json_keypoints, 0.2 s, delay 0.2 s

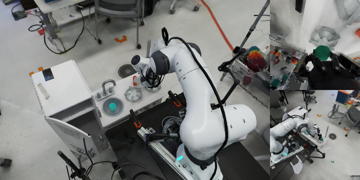R 629 -182 66, 2 -48 -88, 85 48 -24, 59. Camera -112 362 1240, 51 -26 -82, -45 -89 0
{"arm": {"points": [626.3, -124.9, 171.0, 595.5, -200.9, 74.9, 662.1, -163.5, 56.2]}}

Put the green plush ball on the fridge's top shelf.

{"arm": {"points": [617.2, -119.6, 189.5, 601.4, -185.6, 88.7, 634.3, -167.1, 78.9]}}
